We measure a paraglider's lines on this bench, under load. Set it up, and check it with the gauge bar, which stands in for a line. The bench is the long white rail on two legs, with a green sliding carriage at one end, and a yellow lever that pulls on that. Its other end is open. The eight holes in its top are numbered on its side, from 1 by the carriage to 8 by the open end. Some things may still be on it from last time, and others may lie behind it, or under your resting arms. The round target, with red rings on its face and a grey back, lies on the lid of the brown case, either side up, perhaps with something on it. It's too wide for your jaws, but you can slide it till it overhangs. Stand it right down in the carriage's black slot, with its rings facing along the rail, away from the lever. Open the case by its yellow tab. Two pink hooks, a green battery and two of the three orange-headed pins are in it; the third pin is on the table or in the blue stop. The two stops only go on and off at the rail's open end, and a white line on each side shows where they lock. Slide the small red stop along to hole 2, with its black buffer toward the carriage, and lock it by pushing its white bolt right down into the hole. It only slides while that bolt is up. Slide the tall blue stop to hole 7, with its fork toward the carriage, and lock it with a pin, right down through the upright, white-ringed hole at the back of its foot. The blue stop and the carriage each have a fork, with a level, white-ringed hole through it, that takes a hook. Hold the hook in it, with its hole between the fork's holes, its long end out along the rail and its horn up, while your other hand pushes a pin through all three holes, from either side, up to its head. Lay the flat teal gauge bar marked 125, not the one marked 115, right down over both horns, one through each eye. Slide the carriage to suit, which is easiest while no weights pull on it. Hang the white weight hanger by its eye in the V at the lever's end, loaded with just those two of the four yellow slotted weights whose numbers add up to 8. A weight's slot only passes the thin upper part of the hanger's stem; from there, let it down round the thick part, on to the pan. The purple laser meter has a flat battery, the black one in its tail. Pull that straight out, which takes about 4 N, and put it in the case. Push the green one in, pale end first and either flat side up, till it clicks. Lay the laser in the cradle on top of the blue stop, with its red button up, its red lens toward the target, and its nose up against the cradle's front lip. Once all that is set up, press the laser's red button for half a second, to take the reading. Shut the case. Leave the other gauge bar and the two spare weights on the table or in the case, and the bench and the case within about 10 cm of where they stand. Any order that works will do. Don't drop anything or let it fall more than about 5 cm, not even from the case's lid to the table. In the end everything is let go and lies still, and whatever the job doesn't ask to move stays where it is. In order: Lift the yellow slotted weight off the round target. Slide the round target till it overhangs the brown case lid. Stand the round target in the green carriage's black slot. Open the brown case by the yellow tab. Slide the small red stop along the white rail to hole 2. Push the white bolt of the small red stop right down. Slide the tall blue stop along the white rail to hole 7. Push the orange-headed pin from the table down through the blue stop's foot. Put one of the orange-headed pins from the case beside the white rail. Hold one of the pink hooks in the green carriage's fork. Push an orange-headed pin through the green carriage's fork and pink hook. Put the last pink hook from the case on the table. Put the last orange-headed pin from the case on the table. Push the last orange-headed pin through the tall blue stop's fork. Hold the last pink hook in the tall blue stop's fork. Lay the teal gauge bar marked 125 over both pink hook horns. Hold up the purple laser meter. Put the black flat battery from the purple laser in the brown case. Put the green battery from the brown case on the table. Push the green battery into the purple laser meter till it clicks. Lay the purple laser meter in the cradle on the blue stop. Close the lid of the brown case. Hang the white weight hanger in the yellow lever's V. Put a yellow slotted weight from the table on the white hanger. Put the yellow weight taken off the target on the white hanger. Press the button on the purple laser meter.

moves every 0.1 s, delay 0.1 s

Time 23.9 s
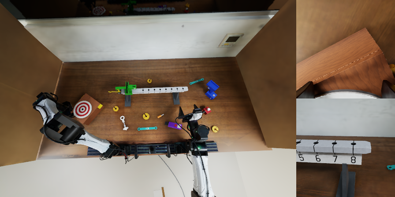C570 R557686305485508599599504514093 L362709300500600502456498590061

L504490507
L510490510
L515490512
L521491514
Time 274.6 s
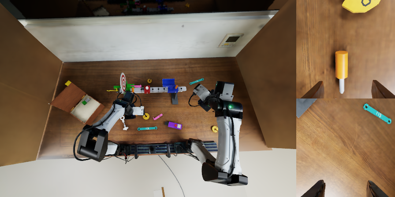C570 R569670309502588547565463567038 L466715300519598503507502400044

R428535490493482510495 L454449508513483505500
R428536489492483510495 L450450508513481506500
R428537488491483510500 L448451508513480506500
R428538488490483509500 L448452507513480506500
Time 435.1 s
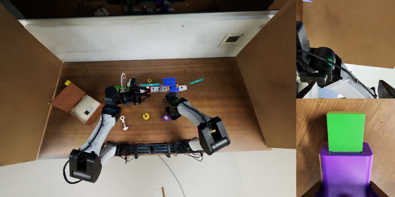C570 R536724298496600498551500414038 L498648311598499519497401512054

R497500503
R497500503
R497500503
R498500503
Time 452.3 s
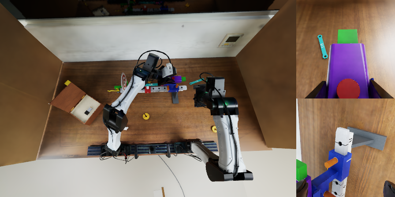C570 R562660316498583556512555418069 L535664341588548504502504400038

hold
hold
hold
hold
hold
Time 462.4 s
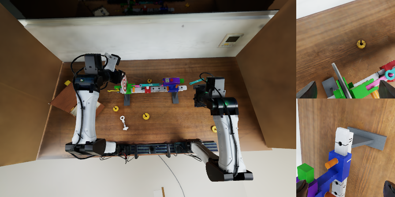C570 R562660316498583556512555418069 L451646342529572563594489468056

L412484492500456503500
L413488490500457503500
L414492490499457503500
L414499489498457503500
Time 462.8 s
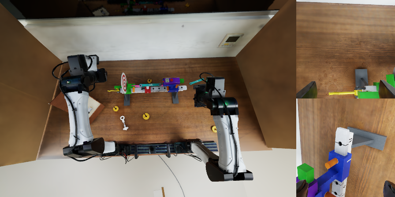C570 R562660316498583556512555418069 L425647340500576565599490511056

L414505491498457503500
L414511491497457502500
L414510491497458502500
L415508491498458503500
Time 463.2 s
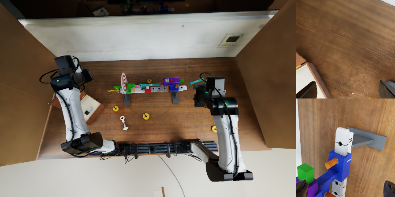C570 R562660316498583556512555418069 L400655339475581553586493551056

L416508489497458504500
L429509492498466504500
L440510496500474504500
L460506498501484505500
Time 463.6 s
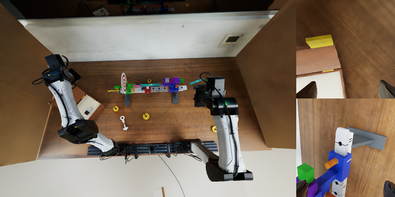C570 R562660316498583556512555418069 L378664339460584535563498578056

L472500501503490505500
L483492499503494505500
L488491497502496504500
L489492495501496504500
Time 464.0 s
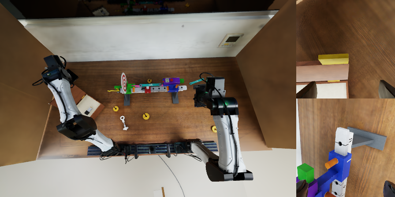C570 R562660316498583556512555418069 L374666340457583534559497581056

L490492496501496504500
L490492495501496504500
L490492495501497503500
L492493496501497503500
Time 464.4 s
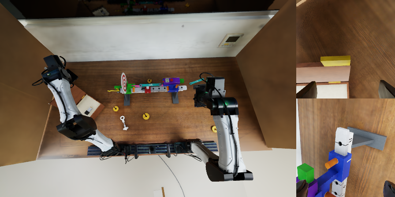C570 R562660316498583556512555418069 L373666340455583534557498582056

L494493497
L498494499
L499495500
L500495500
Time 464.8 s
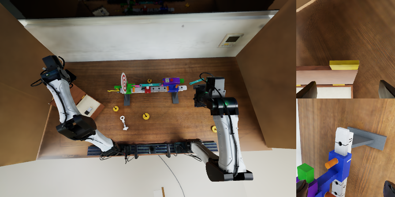C570 R562660316498583556512555418069 L371665339453582533556499583056

L500495500
L501495500
L501495500
L500495500
L500495500
L500496500
L501498500
L501498500
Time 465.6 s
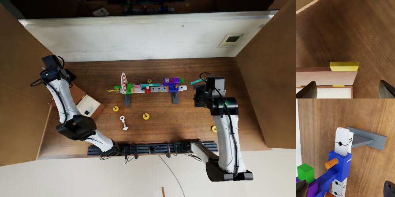C570 R562660316498583556512555418069 L371664339452582533556499583056

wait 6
L496506502
L492512503
L490517503
L494522500497501498500
L496527500495502497500
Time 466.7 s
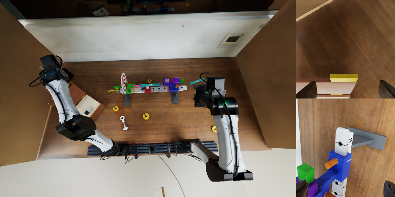C570 R562660316498583556512555418069 L368663341450579536555496584056

L497528501495502497500
L497529502494503497500
L497531502494503496500
L497533503494503496500
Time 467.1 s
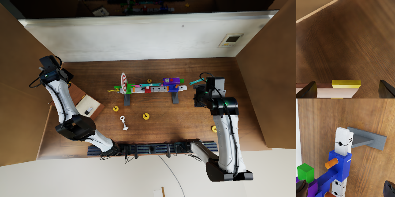C570 R562660316498583556512555418069 L367664341449578537554496584056

L497536503493503496500
L498537503493503495500
L499536502493502495500
L500536502492502495500
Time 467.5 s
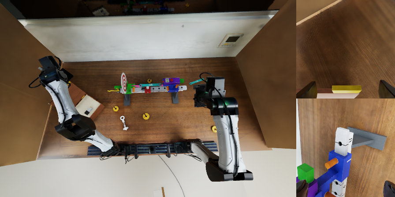C570 R562660316498583556512555418069 L366664342449577538555495584056

L500535501492502495500
L500534501492502495500
L501533501493502495500
L501533501493502496500
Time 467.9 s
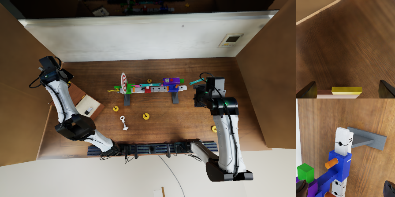C570 R562660316498583556512555418069 L366665342449577538555495584056

L501529501494502496500
L500517501496502498500
L500505501
hold
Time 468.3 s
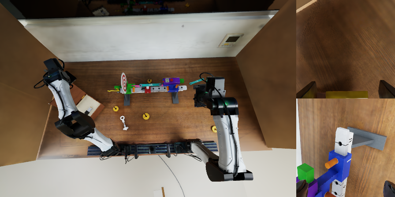C570 R562660316498583556512555418069 L366673342453582533556499583056

hold
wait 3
L500498499
L500498499
L500498499
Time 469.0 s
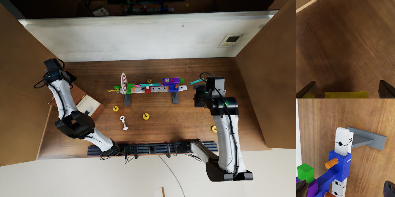C570 R562660316498583556512555418069 L366674342453582533556499583056

L500497499
L500497500
L500497500
L500497500
L500497500
L500497500
L500497500
L500497500
L500497500501500500495
L500497500501500500495
L500497500501500500494
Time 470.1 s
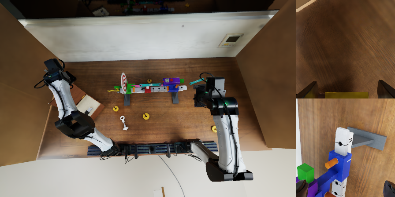C570 R562660316498583556512555418069 L366674342453582533556499583052

L500497500500500500494
L500497500500500500494
L500497500501500500494
L500497500501500500494
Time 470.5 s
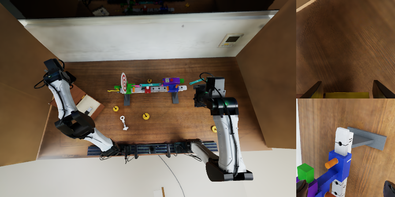C570 R562660316498583556512555418069 L366674342453582533556499583043

L500497500500500500494
L500497500500500500494
L500497500501500500494
L500497501501500501494
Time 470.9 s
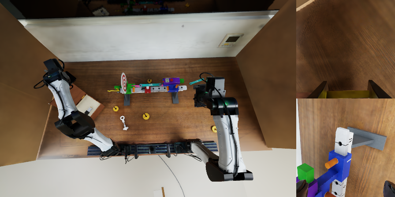C570 R562660316498583556512555418069 L366673342453582533556499583034

L500498501501500501494
L500498501500500501494
L500499501500500500495
L500498501501500501495
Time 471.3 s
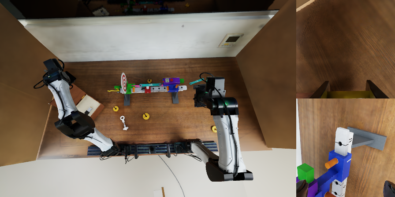C570 R562660316498583556512555418069 L366673342453582533556499583033

L500498501501500501507
hold
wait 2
L504498499
L509497497
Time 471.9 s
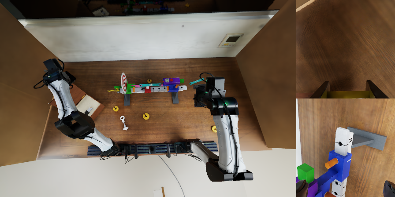C570 R562660316498583556512555418069 L366673342453582533556499583033

L517496491
L524495485501500501500
L533496478501499501500
L538498475500499502500
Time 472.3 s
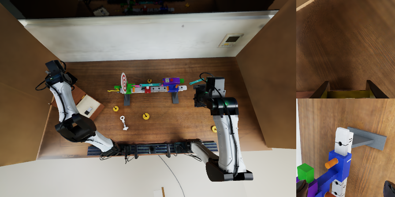C570 R562660316498583556512555418069 L371672338452580536557498582033

L533501478
L533506478500498501500
L533511477501497502500
L536514474500497501500
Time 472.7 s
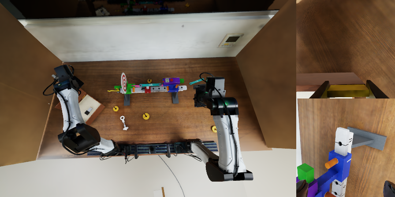C570 R562660316498583556512555418069 L380672333450578538558498581033

L536520475499497501500
L534524476499497501500
L534528476499497501500
L532534477
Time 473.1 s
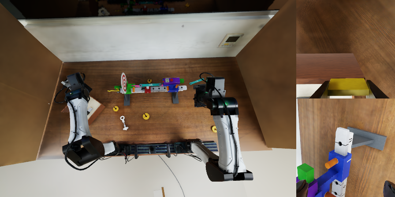C570 R562660316498583556512555418069 L391675325447575540558497582033

L531539479498498500500
L530542480
L528549481497498498500
L526554483496498498500
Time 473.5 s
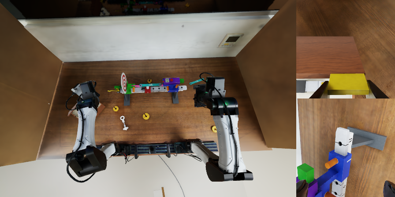C570 R562660316498583556512555418069 L400683319443570543557497582033

L524559483495499498500
L522563485494499497500
L518564485492499496500
L514560486492499495500
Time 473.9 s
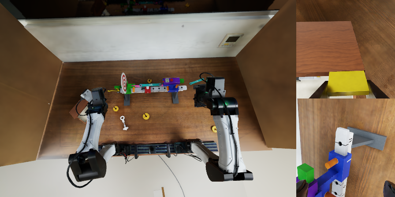C570 R562660316498583556512555418069 L406692317440566546558496582034

L511554487492498495500
L508550488492498494500
L506546488492498495500
L505543488492498495500
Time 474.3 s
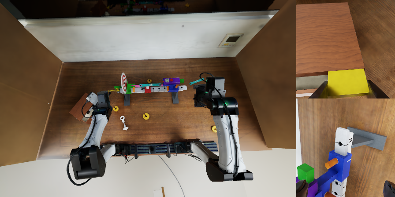C570 R562660316498583556512555418069 L408699317440565547558496581034

L505541488492498495500
L504539487492498495500
L504536487492497495500
L503535487492497495500
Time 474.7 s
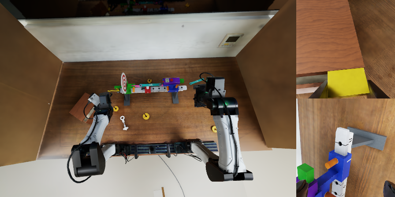C570 R562660316498583556512555418069 L409703317441565547559496581034

L503536487493497495500
L503535487493497496500
L503532487493497496500
L502529487493497496500
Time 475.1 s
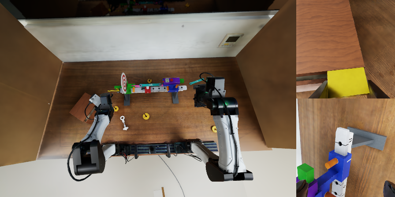C570 R562660316498583556512555418069 L409706317441566547559496581034

L502528487493497496500
L501527487493497496500
L502526487493497496500
L501522488494497496500
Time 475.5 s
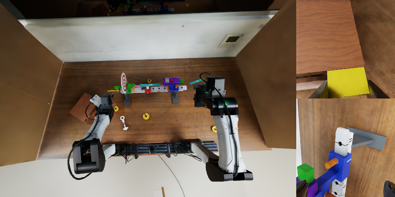C570 R562660316498583556512555418069 L410708316441566546559496581034

L500520488494497497500
L500516489495497497500
L499510491496498499500
L498504495
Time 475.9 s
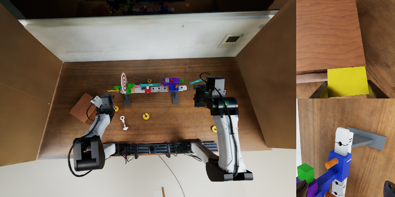C570 R562660316498583556512555418069 L410711315443570543558497582034

L497502497
L497500497
L497499498
L497498499
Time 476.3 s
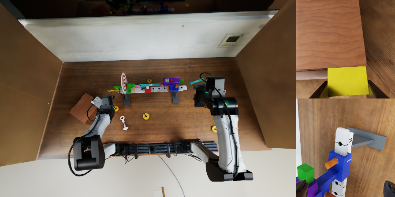C570 R562660316498583556512555418069 L411713314443571542557497582033

L497498500
L497498500
L497498500
L497498500
L497498500
L497498500
L498498500
L498498500500500501525
L498498500500500501525
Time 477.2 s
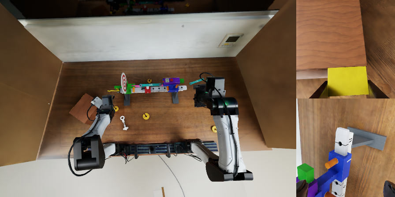C570 R562660316498583556512555418069 L409713313442571540556499583044

L502498503501501500514
L508499506501503498500
L508500506501504497500
L507500506501503497500
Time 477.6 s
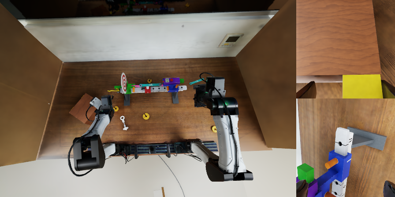C570 R562660316498583556512555418069 L408712312439570538554501584058

L507499506502503497500
L506499505502503498500
L505499505502502498500
L503498504
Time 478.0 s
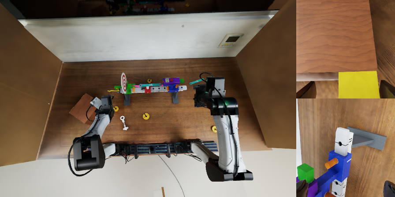C570 R562660316498583556512555418069 L409713312441571539555500583058

L501498503
L500497502
L500497502
L500497501
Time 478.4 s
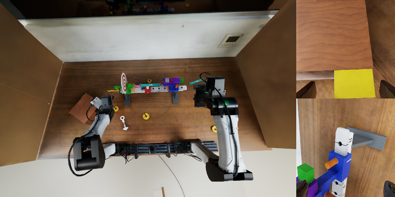C570 R562660316498583556512555418069 L409713313442571540556499583058

L500497501
L499497501
L499497501
L499498501
L499498501
L499498501
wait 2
R490504497500496499500 L504493497
R480509495499491498500 L509488494
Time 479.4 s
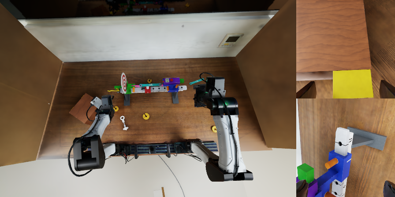C570 R562660316498583555512555418069 L410713313443571541557499582058

R460519490497482495494 L506467485503496496500
R445526486495476492494 L498449480506491492500
R437531484494472490492 L484432481512486487500
R438532484494471489494 L474428484516483482500
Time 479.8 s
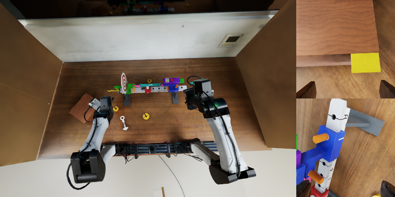C570 R547665313490585551531552420062 L411702306444574537554498584058

R439534485494471488492 L470432482515483479500
R438536485493471487494 L472436482515485477500
R437536484494471487492 L475437483515486476500
R437536484494471488495 L476437484515488476500
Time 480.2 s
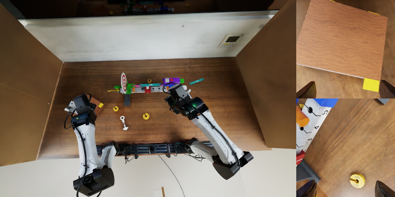C570 R522676307483590539565540435051 L398675296451580536528475593058

R437534484495470488493 L483451492513491480500
R436532485495469489495 L488468499510495483500
R433526487496469490492 L497489504505500487500
R431524487496468491494 L500498506503501492500
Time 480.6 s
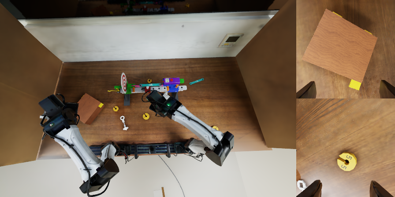C570 R501688301485595526587526457041 L392659292459582539512462592058

R430525485496467492493 L502503506501502494500
R431526482495466492495 L501504503500501496500
R431527480494466491500 L500504503500501496500
R430528480494466491500 L499504502500500497500
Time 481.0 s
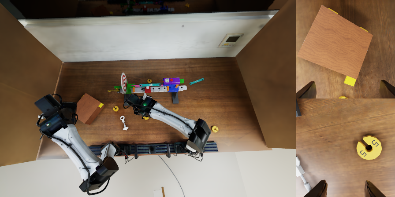C570 R479697297488598516598514487035 L392659293462583541512460591058

R433528481494467492500 L499503501
R437527481494468493500 L499502501
R445524483494472495500
R451522484495475496500
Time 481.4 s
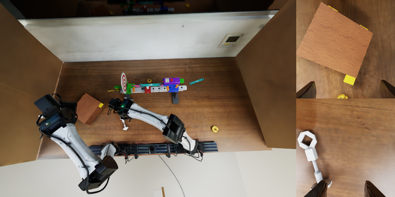C570 R461705293493600507599506514035 L392660293464584541512460591058

R462526486496480497500
R469532488496484498500
R482532490497489498500
R490528492497493498500
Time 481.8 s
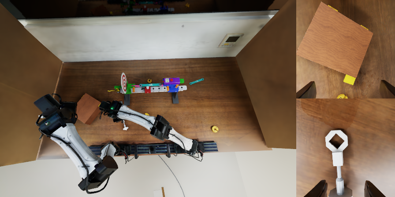C570 R449714290496600503594502533035 L392660293464584541512460591058

R495518492498496499500
R497513492498497499500
R499513491497497498500
R500512491497497498500
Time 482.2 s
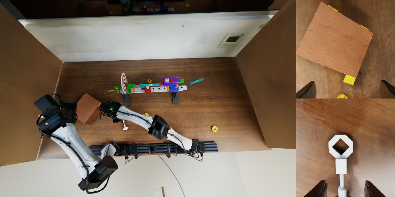C570 R448715291495600503594503534035 L392660293464584541512460591058

R499512491497498498500
R500512491497498498500
R500511492498498498500
R500510494
